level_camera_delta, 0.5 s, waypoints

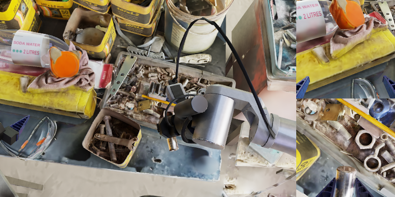R 63 861 227, -29 93 22, 93 22 30, 27. L -365 775 259, 41 58 70, 86 1 -52, 103. Camera 949, 0 94 35, 100 0 0

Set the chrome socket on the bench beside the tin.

R512535453500486496473
